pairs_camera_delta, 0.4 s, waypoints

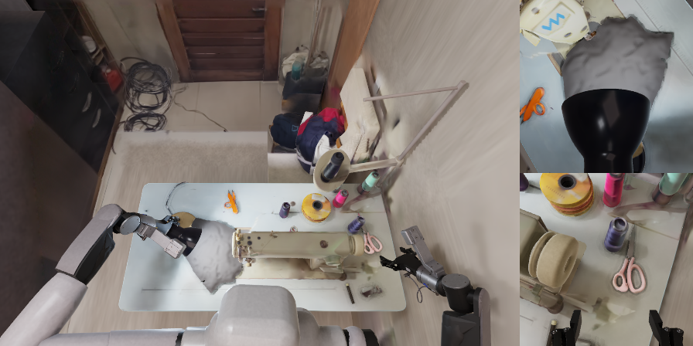R 445 273 973, -18 -8 98, 93 -33 15, 70. L -307 202 1020, 24 29 93, -53 84 -12, 51. Camera 1215, 1 -48 -88

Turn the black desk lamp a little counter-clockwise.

L: position x=+4 y=-1 z=+0 rotation rx=+0.1 ry=-1.3 rz=-2.7 grip=-41
